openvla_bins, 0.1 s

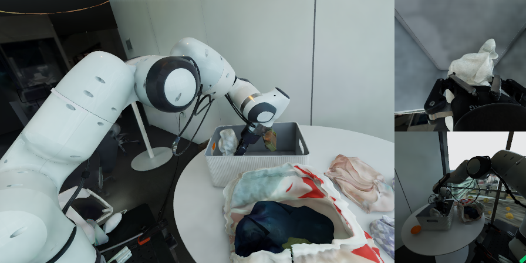R 169 112 882, -39 73 56, -37 43 -82, 87. Camera 556, -20 -90 -40

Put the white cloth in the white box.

129 131 129 128 128 128 255
